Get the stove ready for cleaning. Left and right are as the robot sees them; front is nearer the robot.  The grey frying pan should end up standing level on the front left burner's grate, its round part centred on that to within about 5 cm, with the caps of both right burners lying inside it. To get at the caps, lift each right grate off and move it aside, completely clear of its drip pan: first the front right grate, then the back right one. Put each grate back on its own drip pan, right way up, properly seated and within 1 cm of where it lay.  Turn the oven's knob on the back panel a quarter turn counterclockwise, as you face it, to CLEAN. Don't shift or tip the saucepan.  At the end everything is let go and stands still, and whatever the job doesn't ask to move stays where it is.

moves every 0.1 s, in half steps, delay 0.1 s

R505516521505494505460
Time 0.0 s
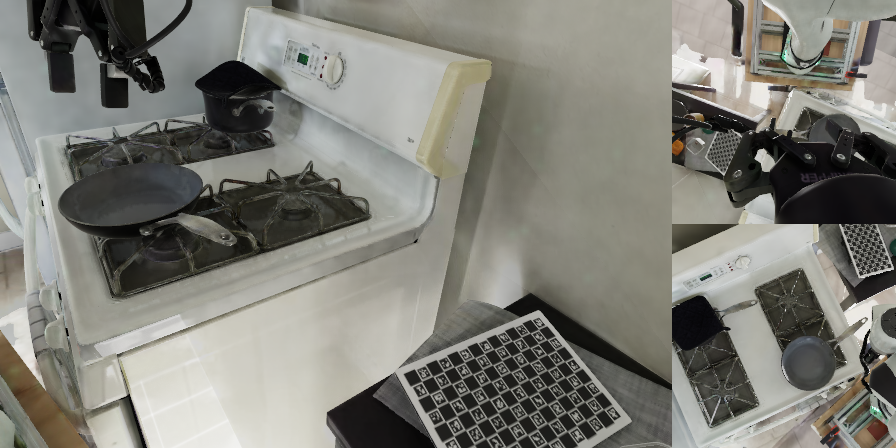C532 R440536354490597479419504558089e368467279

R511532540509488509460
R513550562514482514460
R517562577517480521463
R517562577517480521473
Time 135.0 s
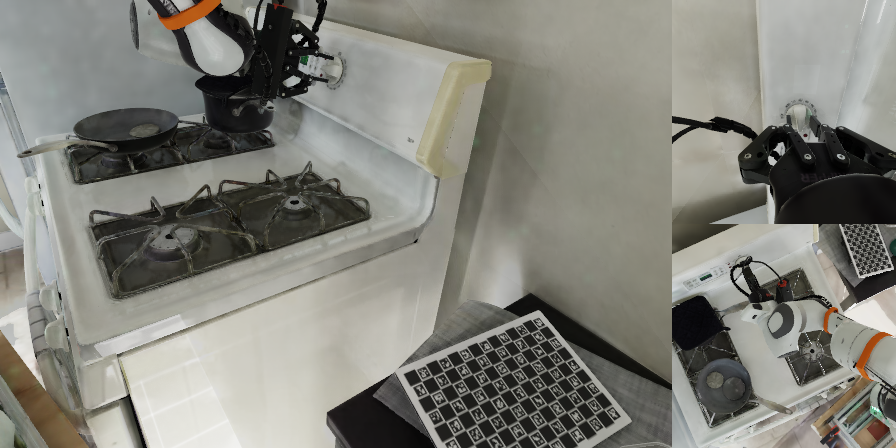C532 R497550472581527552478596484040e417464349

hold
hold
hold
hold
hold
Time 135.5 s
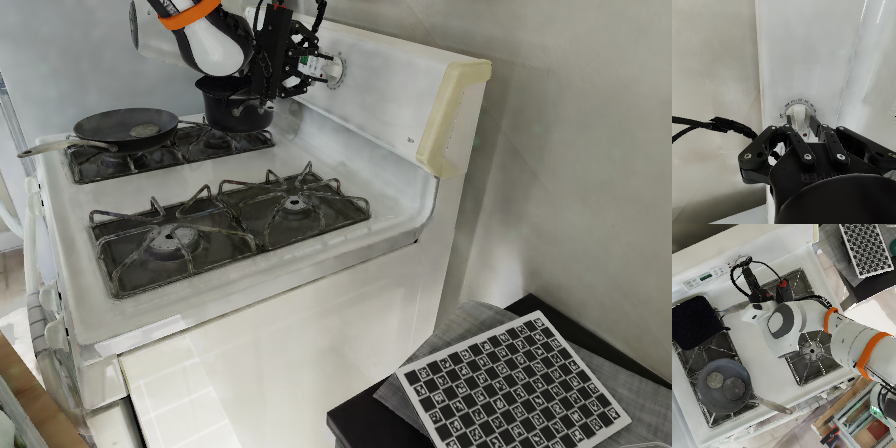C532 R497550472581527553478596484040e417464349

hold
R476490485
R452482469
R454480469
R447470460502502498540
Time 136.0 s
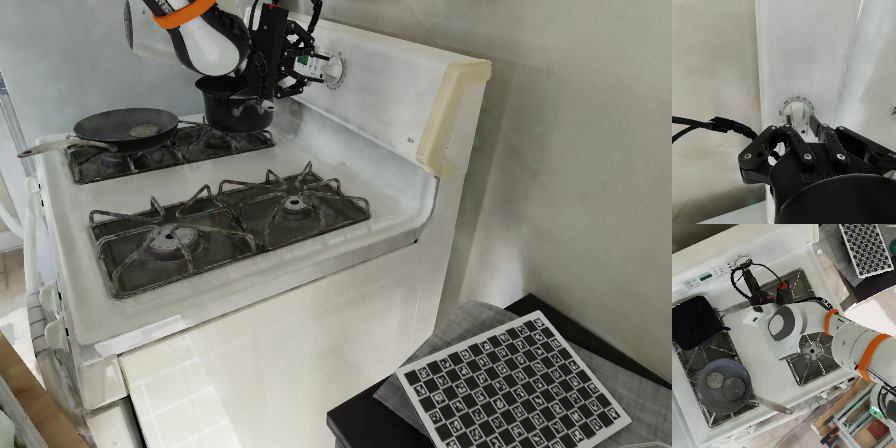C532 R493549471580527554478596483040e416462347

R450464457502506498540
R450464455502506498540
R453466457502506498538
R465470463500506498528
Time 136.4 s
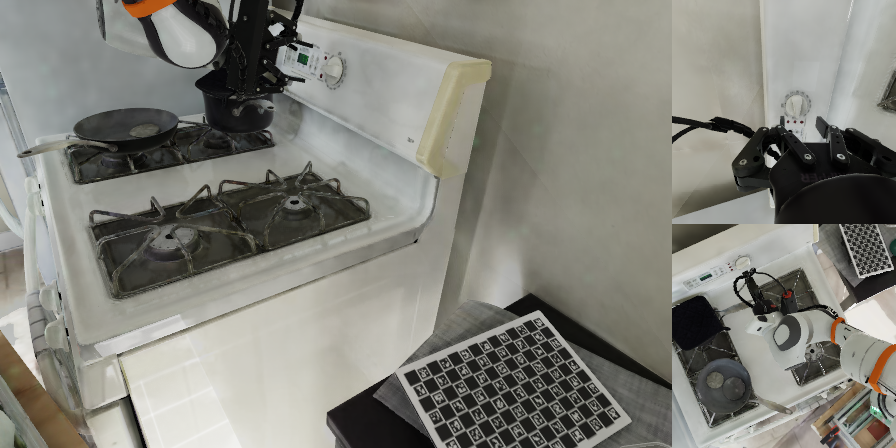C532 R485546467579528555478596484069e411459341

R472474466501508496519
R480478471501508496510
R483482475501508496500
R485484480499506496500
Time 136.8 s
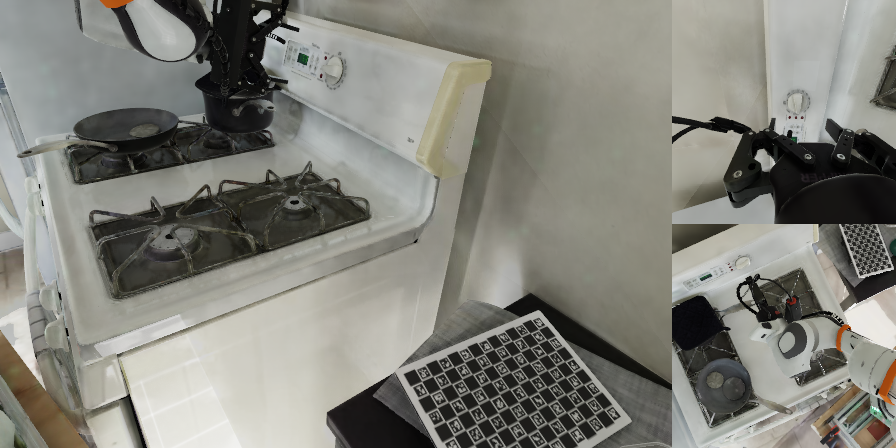C532 R482543463579527555477596485089e408457337

R486484482499506496500
R486484482499506496500
R486484482499506496500
R490486484499506496500
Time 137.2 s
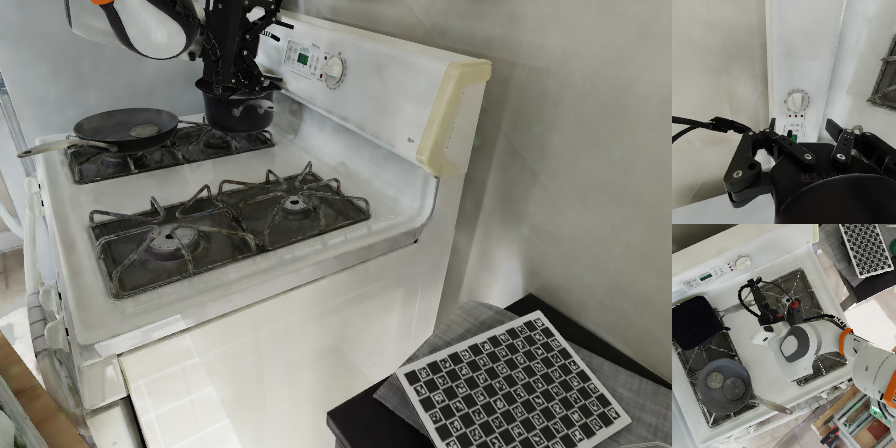C532 R479542462579527555478596485089e406456335

R495488489499506496500
R499490492500508498500
R501492492500508498500
R501494494498506498500
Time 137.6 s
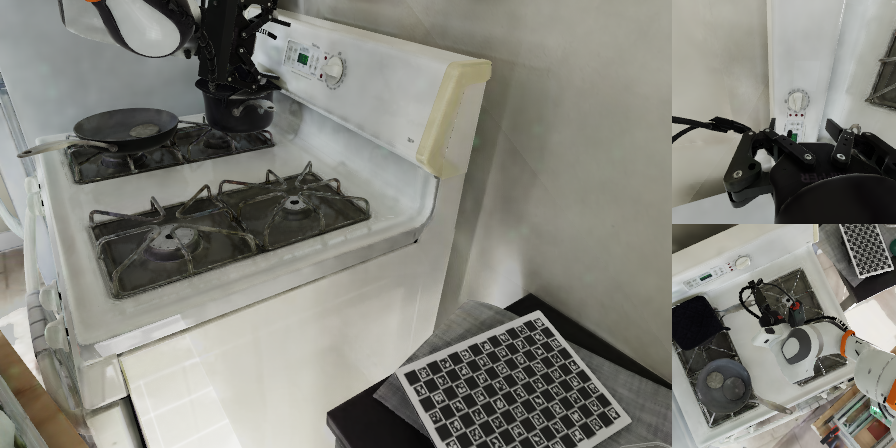C532 R479541461579527555477596485089e405456334

R501494494499506496500
R501494496499506496500
R501496496
hold
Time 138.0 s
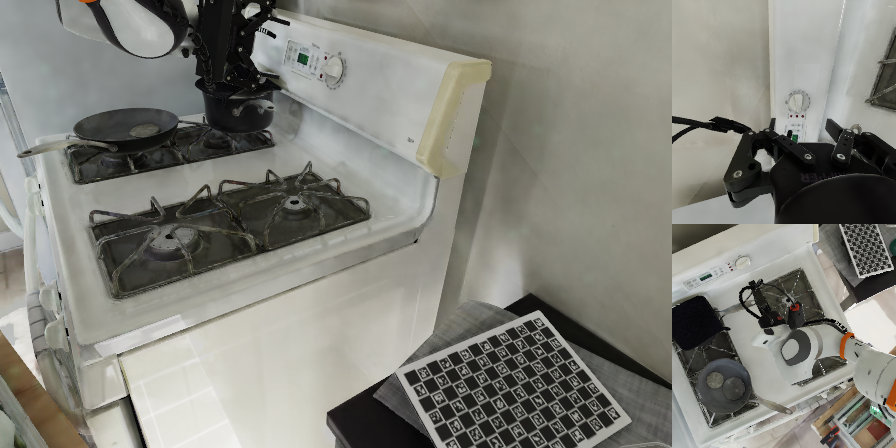C532 R478540461581526553479597485089e405456334

hold
R504500499
hold
hold
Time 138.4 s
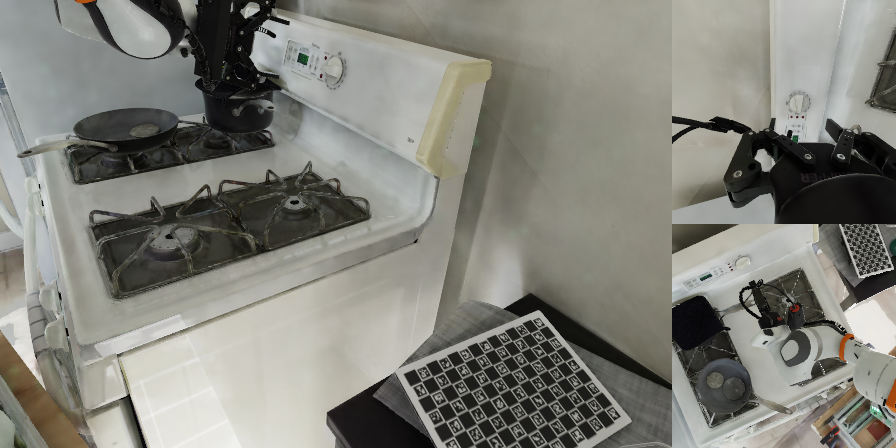C532 R479540460581526552479597485089e405456334

hold
hold
hold
hold
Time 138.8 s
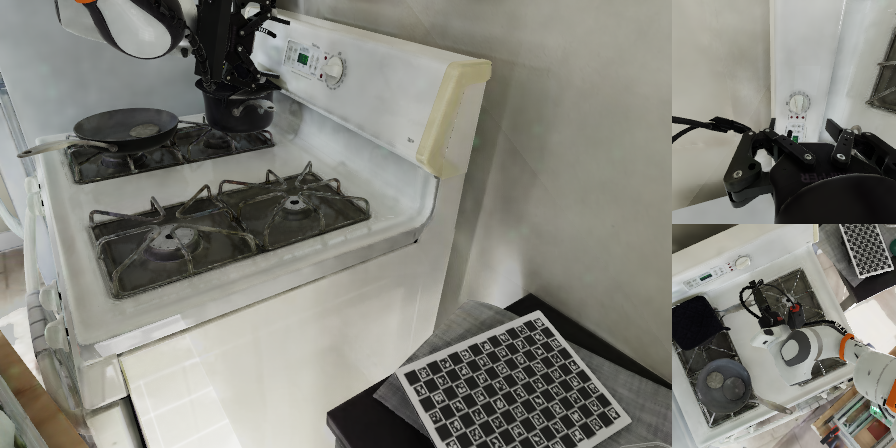C532 R479540460581526552479597485089e405456334

hold
hold
hold
hold
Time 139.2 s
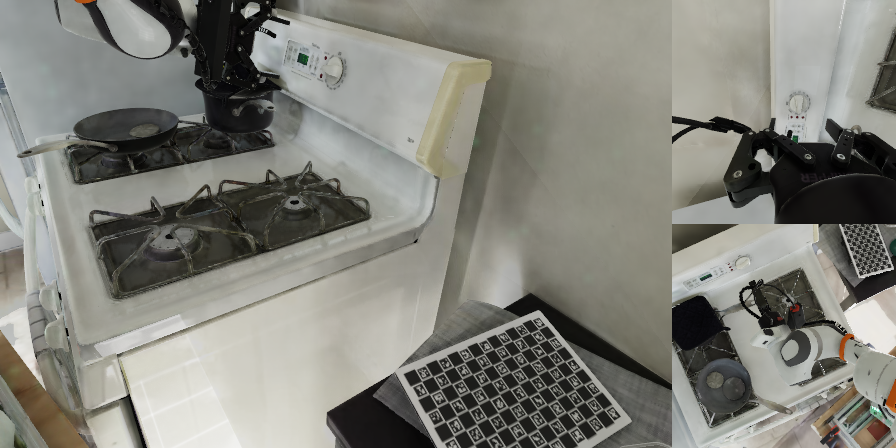C532 R479540460581526552479597485089e405456334

hold
hold
hold
hold
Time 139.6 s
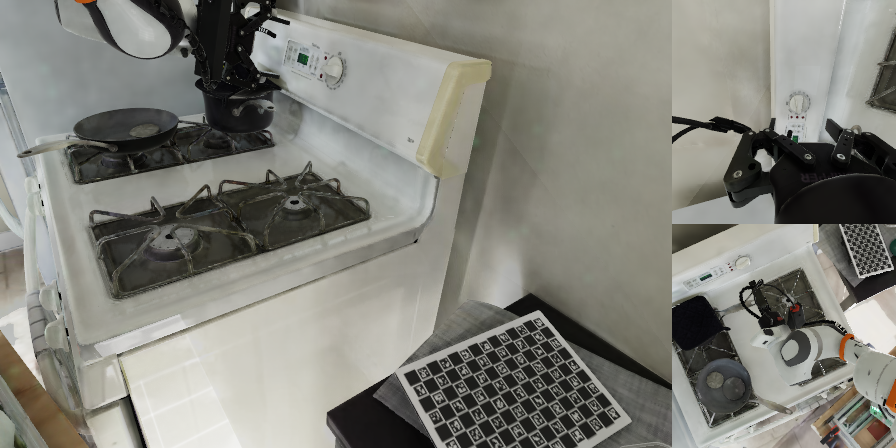C532 R479540460581526552479597485089e405456334

done
